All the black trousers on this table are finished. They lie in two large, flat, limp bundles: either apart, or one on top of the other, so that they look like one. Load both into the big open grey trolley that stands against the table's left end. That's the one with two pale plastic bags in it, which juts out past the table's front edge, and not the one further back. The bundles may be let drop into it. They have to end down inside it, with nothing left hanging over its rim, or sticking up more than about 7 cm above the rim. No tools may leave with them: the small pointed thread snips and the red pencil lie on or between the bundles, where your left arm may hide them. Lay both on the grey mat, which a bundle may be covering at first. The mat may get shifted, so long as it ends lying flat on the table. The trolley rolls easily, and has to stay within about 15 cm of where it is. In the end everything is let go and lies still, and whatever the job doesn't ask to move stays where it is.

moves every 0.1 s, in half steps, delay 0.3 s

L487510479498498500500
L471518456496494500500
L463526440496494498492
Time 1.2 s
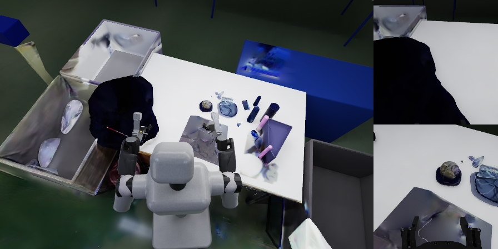C562 R546801414485559580598502518071e565793288 L434801410508561579599501489071e418790283

L462526438496494498492
L460528438494494500494
L465524442494494500494e480468435
L469522448496494500494e479468443
L471520456496496502500
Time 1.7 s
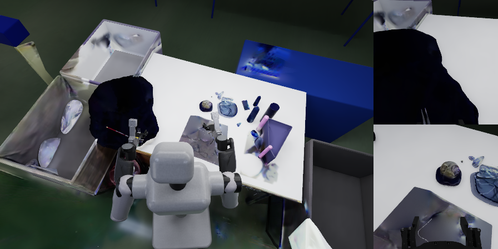C562 R546801414485559580598502518071e565793288 L427805399505562578600500494064e416787271

L478518463496496500500
L485510475
L489508479
L489506483498498500500
L491508484
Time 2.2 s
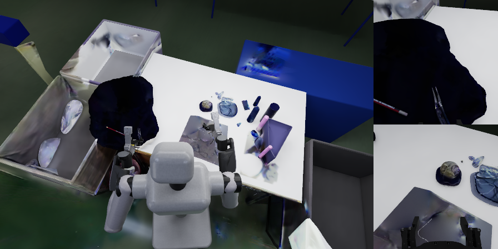C562 R546801414485559580598502518071e565793288 L420810389502565576600500498058e414781259

L493506486e487486487
L491506484498498500500e485484485
L489504485
L491504488
L496502494
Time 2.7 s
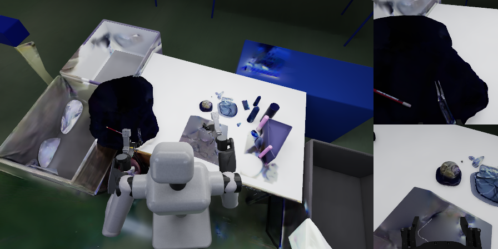C562 R546801414485559580598502518071e565793288 L418811385501565576600499499058e413778255

hold
hold
hold
L507510514496490502494
L516522529492480504494
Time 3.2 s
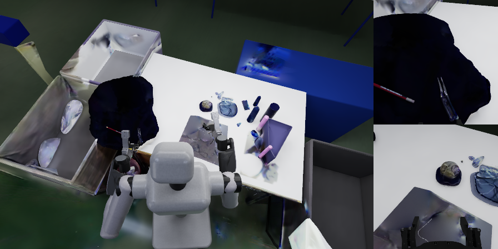C562 R546801414485559580598502518071e565793288 L417812383500566575600500500058e413777255

L531526548492474504491
L535528556492470504494
L537530556492472502492
L533530552492476502494e569534584
L520528541494484502500e525518561
L510524534498492500500
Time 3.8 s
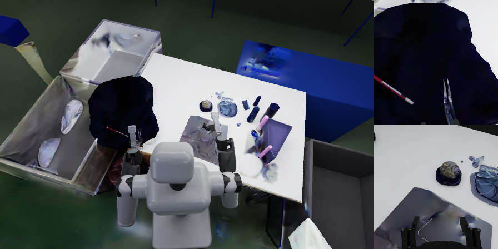C562 R546801414485559580598502518071e565793288 L419818391480571568598507521047e427789268

L499524524
L497526520
L497516512500500502460e477500511
L498506504500500502460e478498507
L496502500498500502471
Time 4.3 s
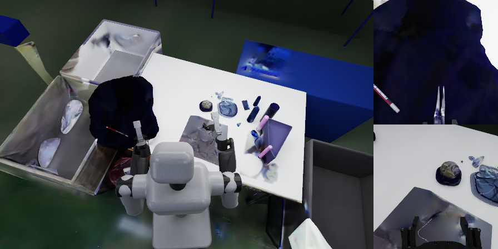C562 R546801414485559580598502518071e565793288 L422825399473573563595509531043e434793280

L500500500500500500482
L500500502500500500482
L500502500500500500482
L506482502
L514462503
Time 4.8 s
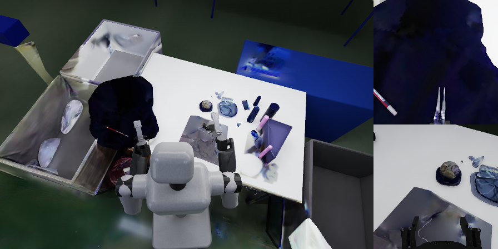C562 R546801414485559580598502518071e565793288 L422826400472573563595509531019e432793281

L522440507
L527432509e512504527
L525438509e502504528
L517448509
L508472506
L506488504
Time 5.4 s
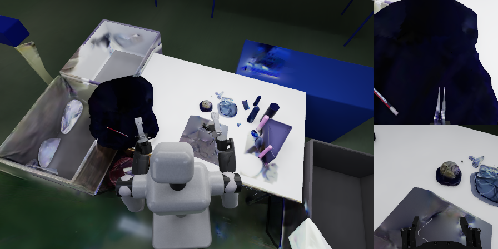C562 R546801414485559580598502518071e565793288 L426817400472573562594509531019e435794284

L502496500
L502496500
hold
hold
hold
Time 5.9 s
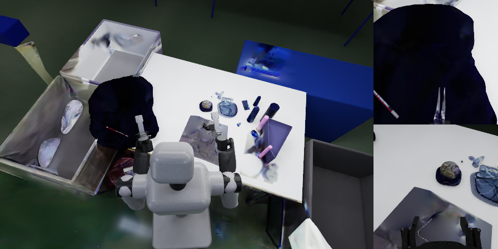C562 R546801414485559580598502518071e565793288 L427812401472573563595509531019e436794287

L530502496498508500490
L560504493496518498490
L576506490496522498490
L576508490496520498490e472498500
L575510488496520498490e466498504
L540502496500514502490
